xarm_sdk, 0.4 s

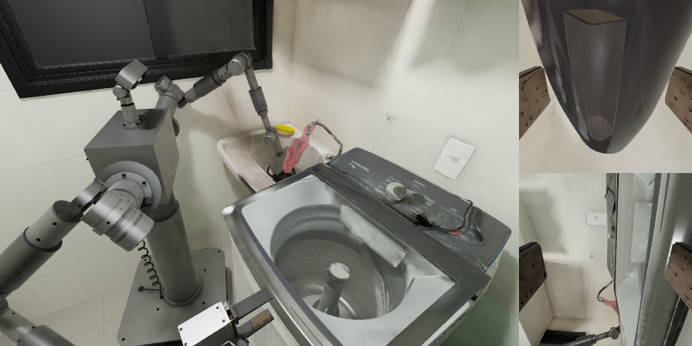R 298 -523 115, 92 38 8, 7 3 -100, 78. L 567 320 -172, 33 -5 -94, 83 49 27, 78. Camera 248 -797 645, 11 82 -56, 99 -14 0
right.set_servo_cartesian([297.8, -522.8, 114.8, -85.5, 0.3, -67.6])
right.set_gripper_position(850)
left.set_servo_cartesian([566.7, 319.9, -172.1, 164.2, 11.5, 117.0])
left.set_gripper_position(847)

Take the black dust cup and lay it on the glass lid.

left.set_servo_cartesian([556.0, 366.7, -160.5, 168.6, 8.5, 118.9])
left.set_gripper_position(407)
